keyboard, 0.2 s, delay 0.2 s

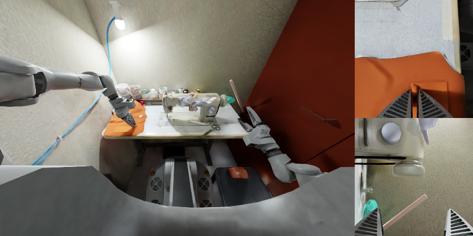R 427 382 508, -15 -21 97, 0 -98 -21, 100. L -328 517 549, 23 97 0, 2 0 -100, 8. Base. Camera 544, 0 63 78, 100 0 0

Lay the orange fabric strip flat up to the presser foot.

L> r5 x7
